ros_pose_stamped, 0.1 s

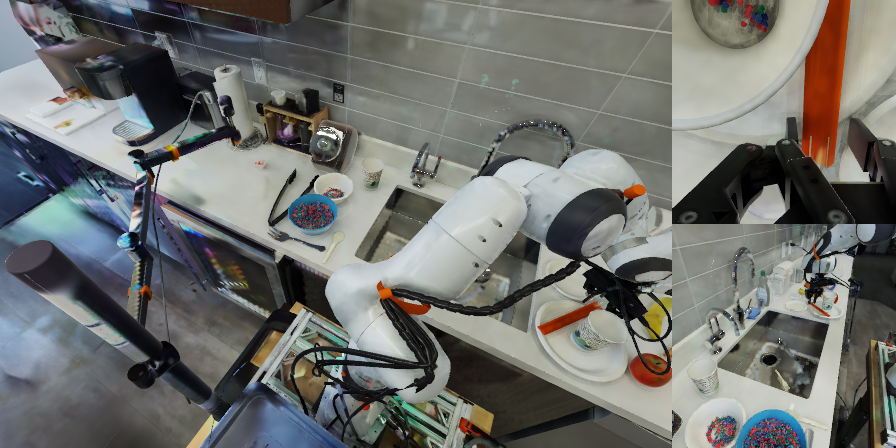R 501 -471 215, 0 0 -100, 62 78 0, 43. Camera -223 -43 1052, 55 34 -76, 52 -86 0
pose: {position: {x: 0.5014, y: -0.4714, z: 0.2153}, orientation: {x: 0.330, y: 0.944, z: -0.001, w: 0.002}}
gripper: {position: 0.0429}

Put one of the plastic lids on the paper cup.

pose: {position: {x: 0.5013, y: -0.4715, z: 0.2153}, orientation: {x: 0.330, y: 0.944, z: -0.001, w: 0.002}}
gripper: {position: 0.0839}
